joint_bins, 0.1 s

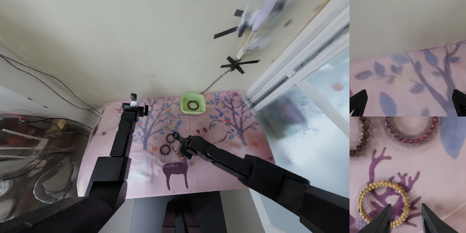R joints -9 24 62 -104 -19 -6 72, 343 -35 27, 15 21 -97, 82 -57 0, 33. L joints 5 -8 -1 85 -1 -1 -33, 602 262 85, 84 7 -54, -2 -99 -15, 99. Torso joints 144. Base. Camera 218 25 612, 50 0 -87, 0 -100 0

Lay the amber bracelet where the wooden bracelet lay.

128 128 128 129 128 128 127 88 128 128 128 128 128 128 128 252 128 128 128 128
